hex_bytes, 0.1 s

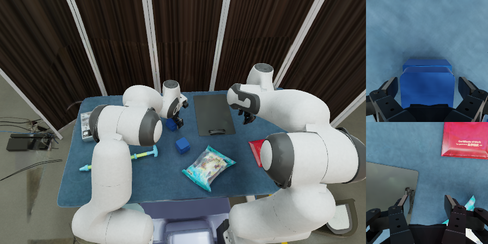R 313 889 631, 0 100 0, 27 0 -96, 50. L -47 1066 714, 1 100 0, 71 0 -70, 85. Camera 1098, 1 83 56, 100 -1 0

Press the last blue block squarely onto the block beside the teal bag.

80080080080080080068B7F9802804800800800004
